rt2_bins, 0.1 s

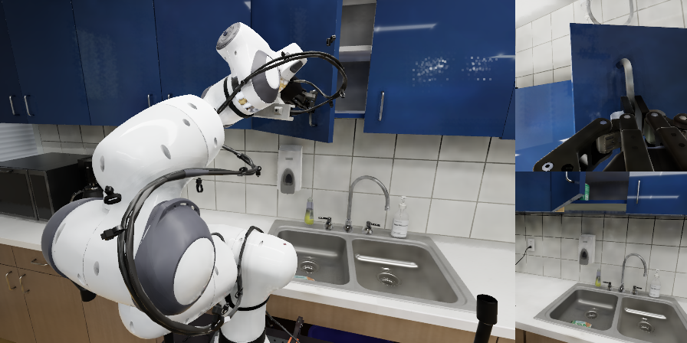R 315 -111 857, 78 -44 -44, 49 87 2, 8. Camera -513 -185 878, 93 27 -25, 27 -96 0

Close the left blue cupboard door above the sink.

0 146 115 128 128 129 134 254
